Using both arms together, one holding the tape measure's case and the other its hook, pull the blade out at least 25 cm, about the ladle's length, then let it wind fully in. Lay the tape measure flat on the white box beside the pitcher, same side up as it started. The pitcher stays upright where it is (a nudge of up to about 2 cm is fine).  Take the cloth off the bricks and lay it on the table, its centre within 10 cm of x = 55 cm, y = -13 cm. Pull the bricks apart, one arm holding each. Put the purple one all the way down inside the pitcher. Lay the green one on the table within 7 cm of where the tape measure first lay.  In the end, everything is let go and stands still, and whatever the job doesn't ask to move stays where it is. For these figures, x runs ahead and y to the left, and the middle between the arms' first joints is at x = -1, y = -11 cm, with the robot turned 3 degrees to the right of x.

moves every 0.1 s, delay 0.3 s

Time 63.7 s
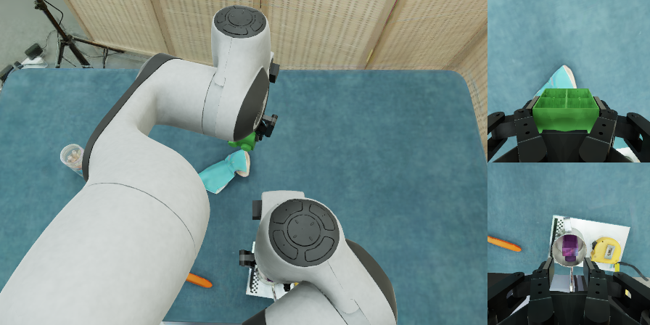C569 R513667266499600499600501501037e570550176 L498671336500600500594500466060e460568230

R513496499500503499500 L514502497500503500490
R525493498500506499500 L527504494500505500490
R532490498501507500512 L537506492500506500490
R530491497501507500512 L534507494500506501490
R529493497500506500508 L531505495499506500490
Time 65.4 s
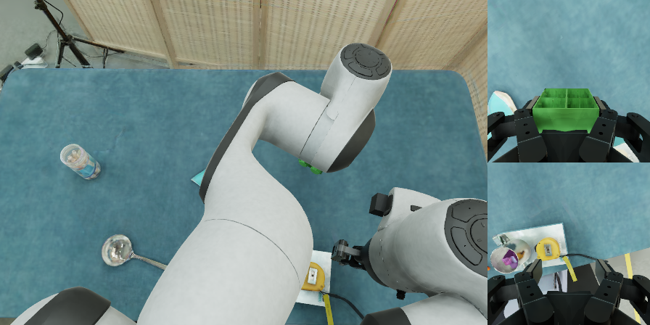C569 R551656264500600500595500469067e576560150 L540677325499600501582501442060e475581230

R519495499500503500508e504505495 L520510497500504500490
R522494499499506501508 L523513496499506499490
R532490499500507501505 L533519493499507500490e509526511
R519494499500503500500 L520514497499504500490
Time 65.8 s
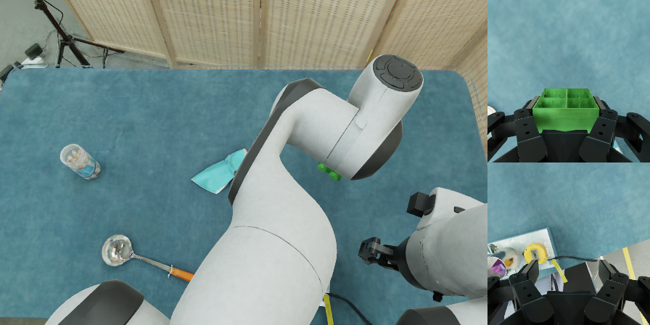C569 R562653263500600500592500461075e575562146 L551680322499600500577501436060e479588232

R512497499500502500500 L513514501500503500490
R512498499499503500500 L514518499499505499490
R521495499500505500500 L525529493499506500490
R513497500 L521533495500504500490
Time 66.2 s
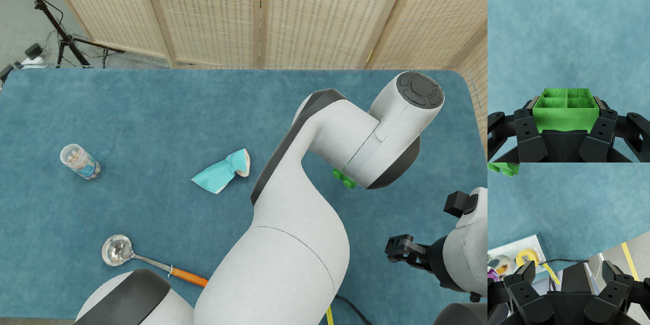C569 R571650262500600500589500454081e574563144 L560686321499600500572501430060e483597234

R503500501 L512525500500503500490
R498501501 L507519501
L506513500499502499490
L504513500
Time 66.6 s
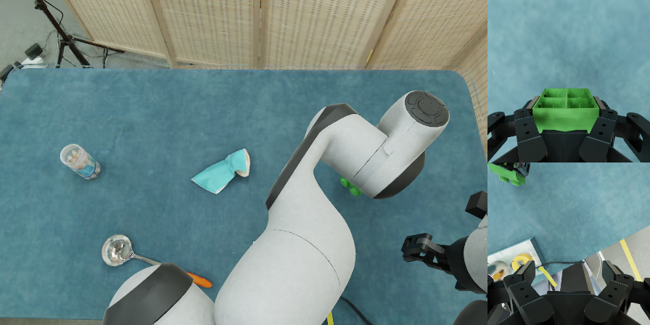C569 R577649262500600501586500450081e574563143 L568698318499600500567501426060e485605236

L502511501
L501512501
L501511500
L502508500
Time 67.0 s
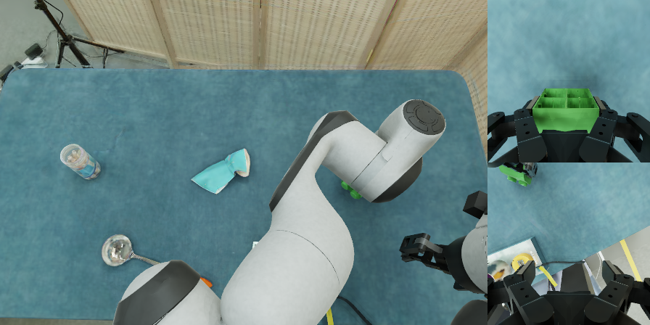C569 R577649262500600500587500450081e574563143 L570703318499600500565501424060e486610237

L501504500
L501505500
L500507500
L501509501
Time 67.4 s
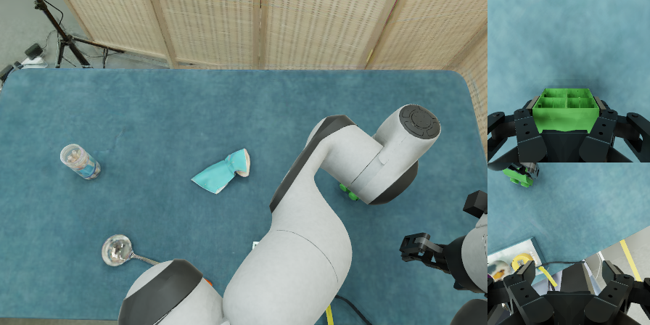C569 R577649262500600500587500450081e574563143 L570707318499600500565501424060e486613238

L501507501
L501502501
hold
hold
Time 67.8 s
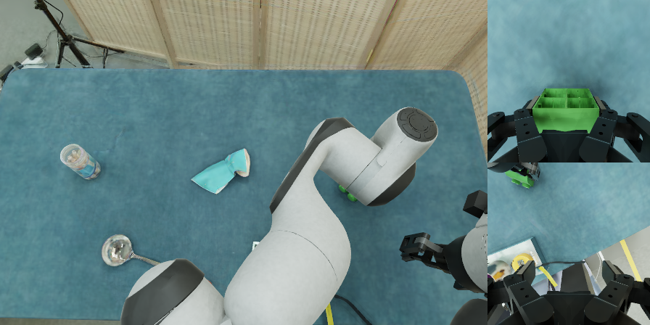C569 R577649262500600500587500450081e574563144 L570710318499600500565501424060e486614238

hold
hold
hold
hold
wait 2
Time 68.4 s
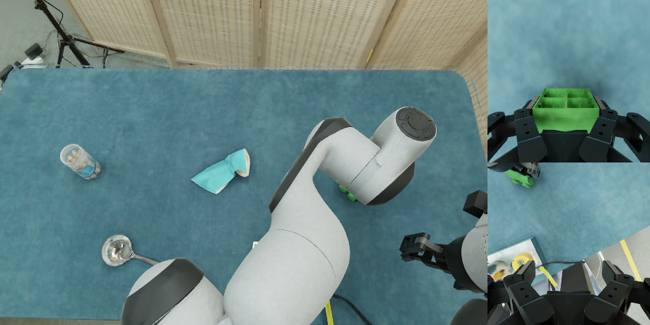C569 R577649262500600500587500450081e574563144 L570710318500600500565500424060e486615238

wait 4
L500499500500500500514
L500498500
L500487500500500500523
L500475499500500501518
L499457499500500501510
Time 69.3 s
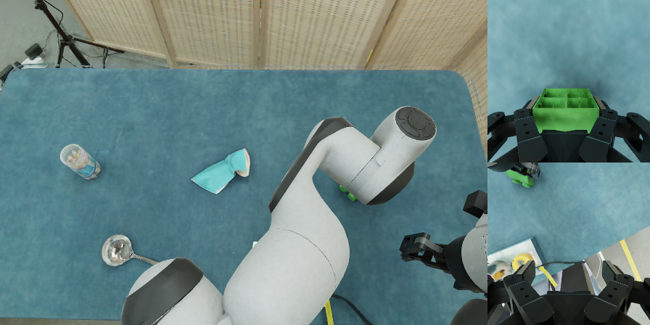C569 R577649262500600500587500450081e574563144 L570710318500600500565500424063e486614238

L498449500
L498455500
L497464499
L499485499
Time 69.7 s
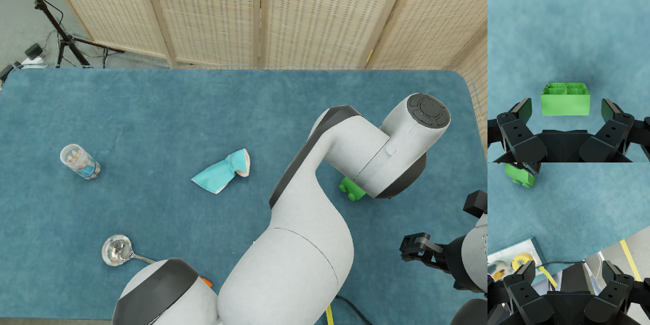C569 R577649262500600500587500450081e574563144 L571694318500600499565499424084e485609237

L499497499
L499503500
L499502501
hold
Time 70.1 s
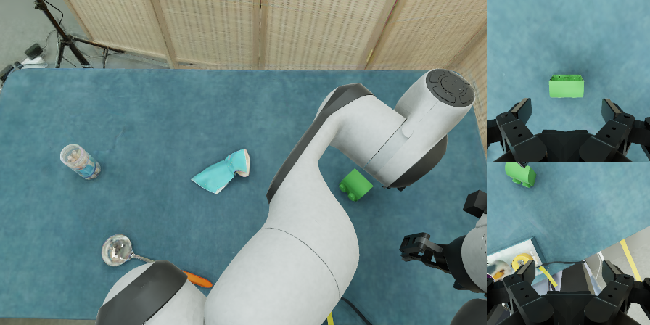C569 R577649262500600500587500450081e574563144 L570684318500600499565499424084e484603236

hold
hold
hold
hold
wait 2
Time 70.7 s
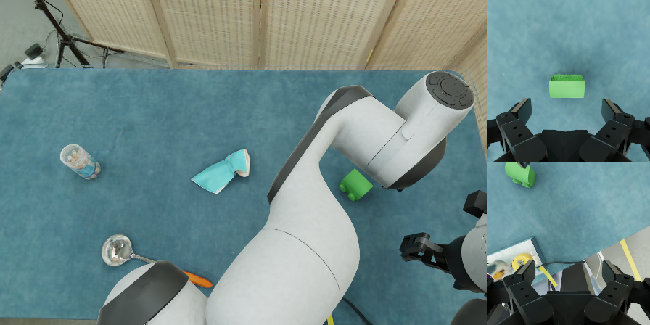C569 R577649262500600500587500450081e574563144 L570685318499600500565500424084e484603236

hold
hold
hold
hold
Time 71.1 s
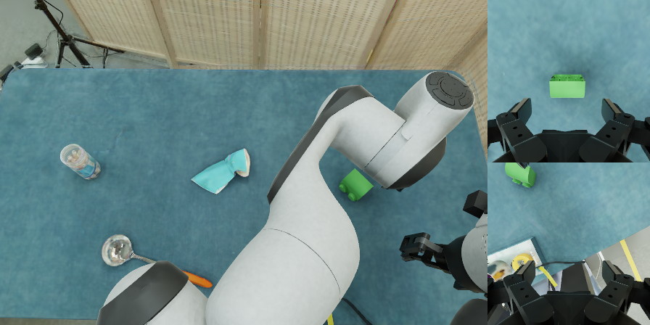C569 R577649262500600500587500450081e574563144 L570685318499600500565500424084e484603236

hold
hold
hold
hold
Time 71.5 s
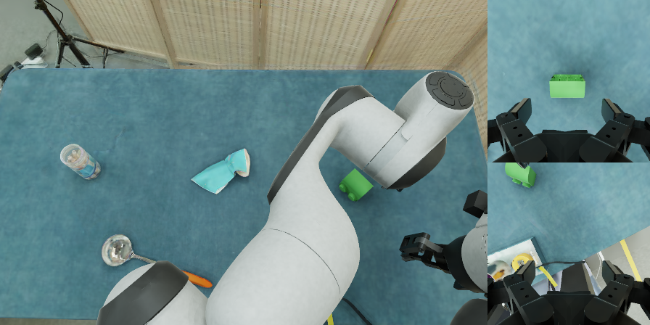C569 R577649262500600500587500450081e574563144 L570685318499600500565500424084e484603236

hold
hold
hold
hold
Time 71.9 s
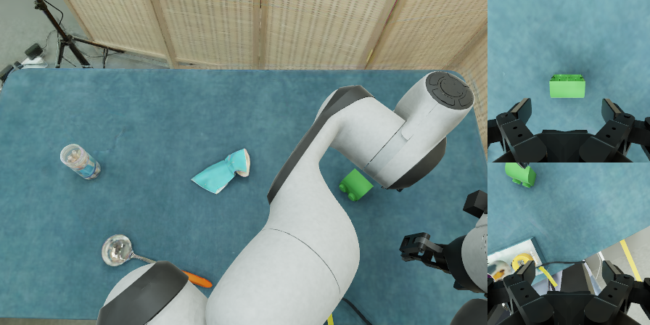C569 R577649262500600500587500450081e574563144 L570685318499600500565500424084e484603236

done
